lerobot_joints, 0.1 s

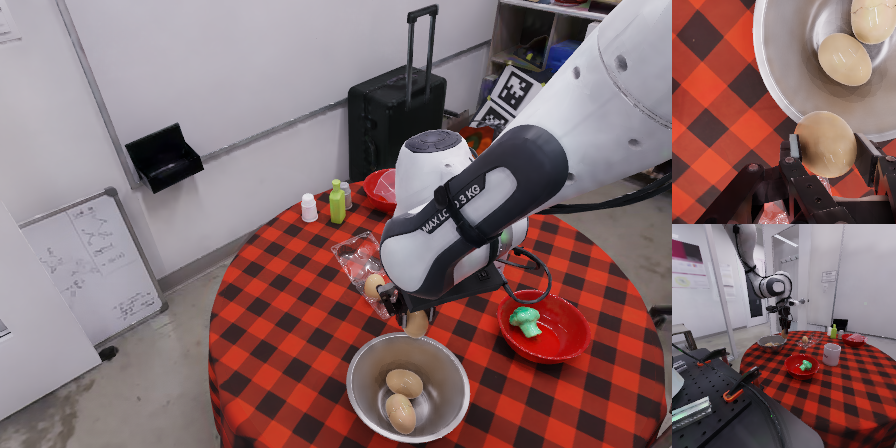R joints 31 41 -22 -114 28 150 18, 590 80 130, 0 -2 -100, 48 88 -1, 43. Camera 302 505 750, 58 -51 -63, -69 -72 -4
{"j1.pos": 31.3, "j2.pos": 41.0, "j3.pos": -22.5, "j4.pos": -114.3, "j5.pos": 27.8, "j6.pos": 150.4, "j7.pos": 18.0, "grip.pos": 49}

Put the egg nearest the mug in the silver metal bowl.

{"j1.pos": 33.5, "j2.pos": 34.4, "j3.pos": -20.9, "j4.pos": -123.8, "j5.pos": 25.8, "j6.pos": 154.2, "j7.pos": 11.3, "grip.pos": 4}
